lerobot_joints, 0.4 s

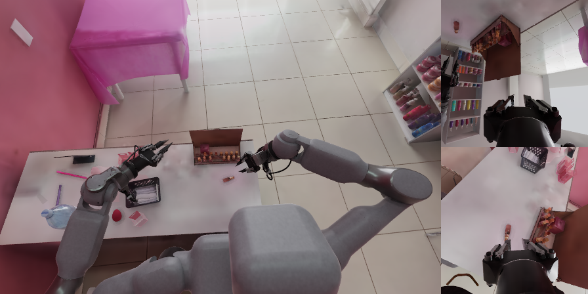R joints -131 -34 103 117 37 -19 -55, 376 -33 119, 3 52 -86, 85 44 29, 25. L joints -56 18 75 -124 100 -28 -29, 445 251 278, 71 -63 -31, 67 74 2, 21. Camera 52 53 1045, 43 -1 -90, -5 -100 -1
{"right_j1.pos": -130.8, "right_j2.pos": -33.7, "right_j3.pos": 103.3, "right_j4.pos": 117.4, "right_j5.pos": 37.4, "right_j6.pos": -18.6, "right_j7.pos": -55.5, "right_grip.pos": 29, "left_j1.pos": -56.1, "left_j2.pos": 17.8, "left_j3.pos": 75.1, "left_j4.pos": -123.6, "left_j5.pos": 99.9, "left_j6.pos": -28.3, "left_j7.pos": -29.4, "left_grip.pos": 24}

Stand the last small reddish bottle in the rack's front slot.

{"right_j1.pos": -140.0, "right_j2.pos": -32.7, "right_j3.pos": 101.0, "right_j4.pos": 110.9, "right_j5.pos": 46.1, "right_j6.pos": -15.1, "right_j7.pos": -52.9, "right_grip.pos": 29, "left_j1.pos": -56.1, "left_j2.pos": 17.8, "left_j3.pos": 75.1, "left_j4.pos": -123.6, "left_j5.pos": 99.9, "left_j6.pos": -28.3, "left_j7.pos": -29.4, "left_grip.pos": 23}
